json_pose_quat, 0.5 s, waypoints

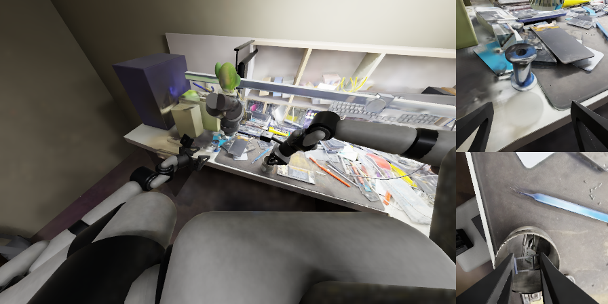R 422 -134 59, 19 34 -92, 86 -51 -1, 24. L 465 168 56, 68 -66 -32, -70 -71 0, 73. Base. Camera 63 58 489, 69 -1 -72, 0 -100 2
{"right": {"position": [0.422, -0.134, 0.059], "rotation": [0.102, -0.851, -0.486, -0.169], "gripper": 0.024}, "left": {"position": [0.465, 0.168, 0.056], "rotation": [0.222, 0.752, -0.306, 0.539], "gripper": 0.073}, "base": [0.000, 0.000, 0.000]}

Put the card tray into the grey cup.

{"right": {"position": [0.423, -0.133, 0.060], "rotation": [0.106, -0.851, -0.487, -0.167], "gripper": 0.039}, "left": {"position": [0.465, 0.168, 0.055], "rotation": [0.215, 0.755, -0.310, 0.537], "gripper": 0.074}, "base": [-0.001, 0.000, -0.001]}
